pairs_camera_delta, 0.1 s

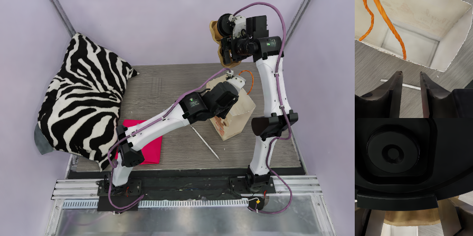R 224 -268 835, -30 -31 90, 91 -36 18, 63. L 185 -49 772, 55 -26 80, 75 59 -32, 24. Camera 952, -3 -50 -87

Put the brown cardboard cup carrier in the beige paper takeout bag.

R: position x=+0 y=-2 z=-3 rotation rx=+0.6 ry=-0.1 rz=+0.0 grip=+24 | L: position x=+10 y=-17 z=+7 rotation rx=+0.7 ry=+1.2 rz=-0.9 grip=-1
